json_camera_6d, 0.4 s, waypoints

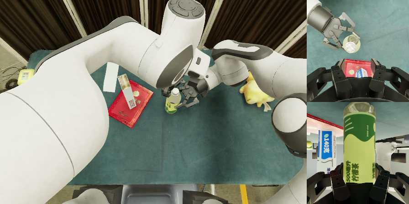R 89 -7 797, -85 52 1, 49 81 -31, 55. L 60 -57 636, 0 36 93, -37 86 -34, 53. Camera 864, 1 -36 -93
{"right": {"position": [0.089, -0.007, 0.797], "rotation": [0.174, 0.261, 0.950, 0.492, 0.812, -0.313], "gripper": 0.055}, "left": {"position": [0.060, -0.057, 0.636], "rotation": [0.929, 0.346, -0.131, -0.370, 0.865, -0.339], "gripper": 0.053}}

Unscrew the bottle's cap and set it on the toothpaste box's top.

{"right": {"position": [0.090, -0.005, 0.801], "rotation": [0.167, 0.265, 0.950, 0.495, 0.811, -0.313], "gripper": 0.016}, "left": {"position": [0.074, -0.059, 0.645], "rotation": [0.923, 0.360, -0.136, -0.385, 0.859, -0.337], "gripper": 0.047}}
